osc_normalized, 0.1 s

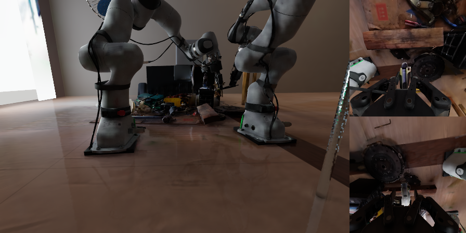R 317 -351 216, 5 27 -96, -98 20 1, 62. L 332 -278 196, -6 -27 -96, 98 -21 -1, 37. Camera -664 160 245, 97 -12 -23, -12 -99 0

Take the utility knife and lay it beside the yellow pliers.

[0.000, 0.000, 0.000, 0.000, 0.000, 0.000, -0.30, 0.000, 0.000, 0.000, 0.000, 0.000, 0.000, 1.00]
